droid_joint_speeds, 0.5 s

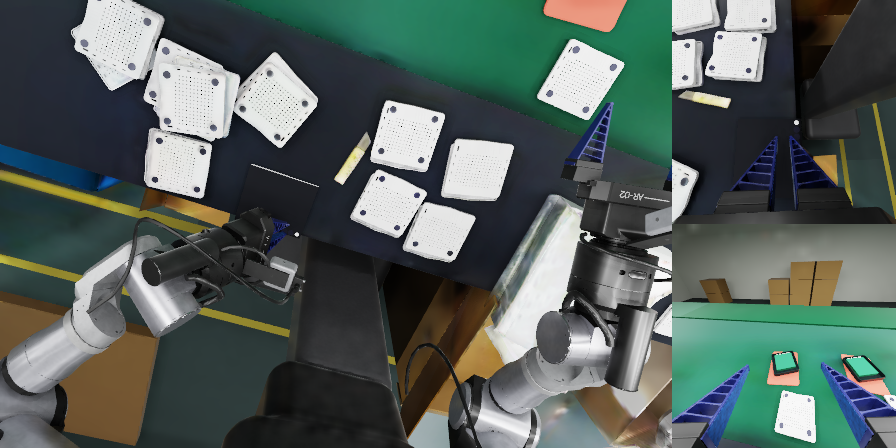R joints -11 -10 -3 -115 -18 43 -96, 538 -216 231, 95 15 -27, 16 -99 0, 103. L joints 13 55 -21 -128 65 60 152, 152 151 45, 0 -58 -82, -100 0 0, 19. Camera 544 185 767, -43 -15 -89, 32 -95 0

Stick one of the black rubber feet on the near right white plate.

[0.00, 0.00, 0.00, 0.00, 0.00, 0.00, 0.00, 0.00, -0.03, 0.13, -0.21, 0.01, -0.06, -0.22, -0.08, 0.82]
